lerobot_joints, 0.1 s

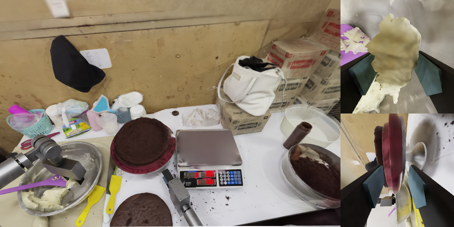R joints 117 -102 -22 48 114 64 -144, 397 26 140, 87 49 -9, -7 -5 -100, 36. L joints -109 -63 130 -86 -36 86 -18, 405 454 89, -3 -3 -100, -24 -97 4, 53. Torso joints 166. Base. Camera 73 3 837, 72 0 -70, 0 -100 -1
{"right_j1.pos": 117.0, "right_j2.pos": -102.4, "right_j3.pos": -21.5, "right_j4.pos": 48.1, "right_j5.pos": 114.2, "right_j6.pos": 64.1, "right_j7.pos": -143.8, "right_grip.pos": 44, "left_j1.pos": -109.1, "left_j2.pos": -62.6, "left_j3.pos": 129.9, "left_j4.pos": -86.0, "left_j5.pos": -35.7, "left_j6.pos": 85.7, "left_j7.pos": -18.2, "left_grip.pos": 64, "t1.pos": 165.7, "forward.pos": 0.0, "left.pos": 0.0, "turn_left.pos": 0.0}

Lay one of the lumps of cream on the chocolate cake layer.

{"right_j1.pos": 117.0, "right_j2.pos": -102.4, "right_j3.pos": -21.5, "right_j4.pos": 48.1, "right_j5.pos": 114.2, "right_j6.pos": 64.1, "right_j7.pos": -143.8, "right_grip.pos": 43, "left_j1.pos": -109.6, "left_j2.pos": -62.6, "left_j3.pos": 129.9, "left_j4.pos": -87.0, "left_j5.pos": -35.9, "left_j6.pos": 86.9, "left_j7.pos": -18.9, "left_grip.pos": 61, "t1.pos": 165.7, "forward.pos": 0.0, "left.pos": 0.0, "turn_left.pos": 0.0}
